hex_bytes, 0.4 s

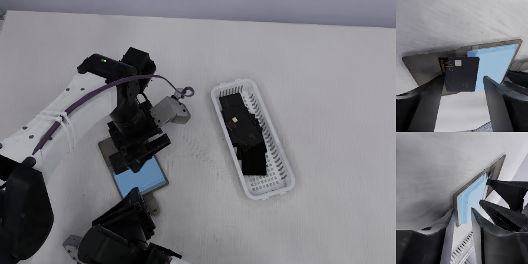R -128 731 152, -35 65 67, -30 -76 58, 27. L -139 729 249, 18 97 -15, 44 -21 -87, 64. Camera 752, 0 92 38, 100 0 0

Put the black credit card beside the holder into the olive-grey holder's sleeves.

8007FD803800800800AE47DD89580D7FF80182A424
